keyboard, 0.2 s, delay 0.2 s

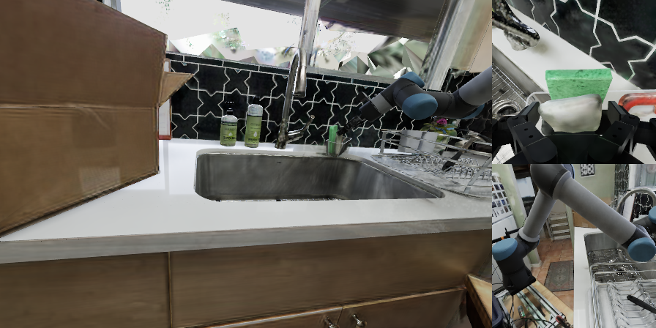R 430 117 877, -53 76 39, 60 0 80, 82. Camera 215, 3 33 94, 100 -10 0

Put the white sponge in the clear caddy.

> d10 r29 s7 z2
